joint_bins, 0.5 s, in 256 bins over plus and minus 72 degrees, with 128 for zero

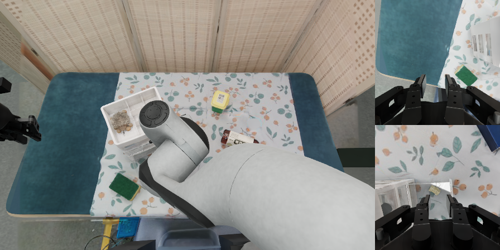R joints 12 -1 24 -142 -9 143 69, 396 19 168, 9 -6 -99, -94 -32 -7, 27. L joints 30 -24 -6 -135 -3 111 -30, 390 415 356, 0 0 -100, 17 -99 0, 32. Camera 151 -25 872, 43 -1 -90, -6 -100 -1

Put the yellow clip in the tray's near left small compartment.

129 137 126 128 121 137 134 80 128 128 128 128 128 128 128 96
